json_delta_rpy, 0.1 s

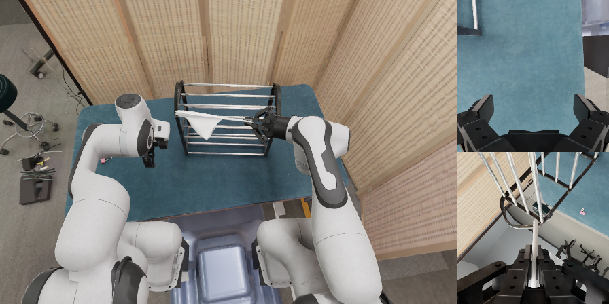R 374 -108 459, 46 80 -37, -77 16 -61, 4. L 323 252 308, -2 1 -100, -100 0 2, 85. Camera -131 -6 1204, 46 -3 -89, -3 -100 2

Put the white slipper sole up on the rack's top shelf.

{"right": {"position": {"x": 9.1, "y": -0.9, "z": 3.0}, "rotation": {"roll": -1.4, "pitch": -4.1, "yaw": 0.7}, "grip": 0.00}}
